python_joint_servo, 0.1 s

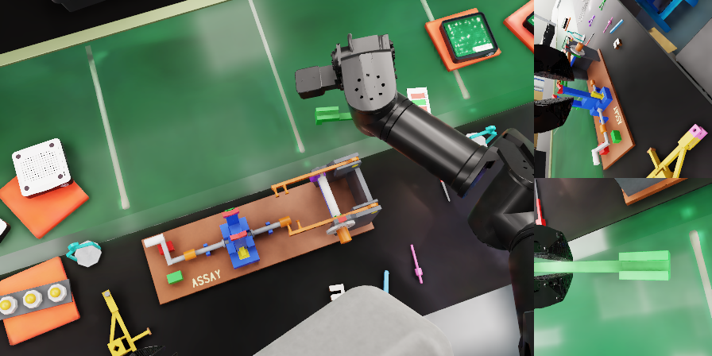R joints -52 -27 59 -65 48 45 92, 520 -327 73, -6 -25 -97, 97 -25 1, 14. L joints -18 117 -82 -150 -120 12 -3, 196 191 207, 41 -62 -67, 69 69 -23, 20. Camera 153 38 1142, 28 -9 -96, -32 -95 0
right.servo_j([-0.911, -0.477, 1.029, -1.131, 0.837, 0.788, 1.599])
right.gripper.move(0.014)
left.servo_j([-0.313, 2.042, -1.428, -2.625, -2.099, 0.216, -0.047])
left.gripper.move(0.020)

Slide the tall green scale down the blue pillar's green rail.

right.servo_j([-0.875, -0.489, 1.065, -1.238, 0.938, 0.777, 1.575])
right.gripper.move(0.000)
